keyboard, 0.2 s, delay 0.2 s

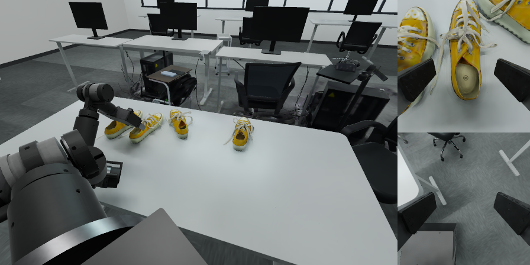R 630 483 -35, 38 86 33, 66 0 -75, 86. L -308 529 750, 25 81 53, 90 0 -44, 86. Base. Head 49 38. Camera 610, 0 61 79, 100 0 0

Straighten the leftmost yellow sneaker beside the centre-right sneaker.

L> a49 r7 w6 B 0 0 -0.1
